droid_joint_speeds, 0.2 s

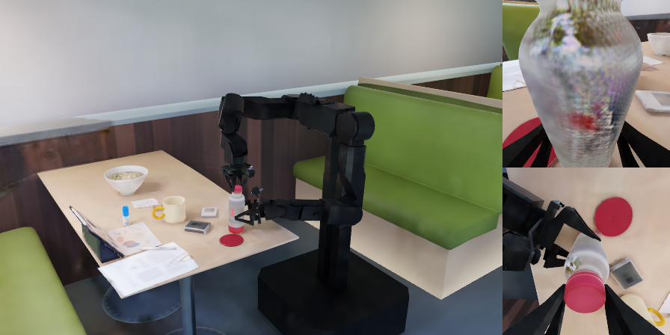R joints -96 -1 108 -59 -96 36 74, 602 75 191, -1 1 -100, 100 8 -1, 40. L joints 6 -4 -11 95 8 -15 -17, 602 74 74, 89 -45 -12, -45 -89 0, 62. Torso joints 100. Base. Camera 1416 1518 879, -49 -80 -34, -85 52 0

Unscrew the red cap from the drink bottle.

[-0.09, -0.10, 0.14, 0.27, 0.13, 0.86, -0.27, 0.74, 0.00, 0.00, 0.00, 0.00, 0.00, 0.00, 0.00, 0.53, 0.000, 0.000, 0.000, 0.00]
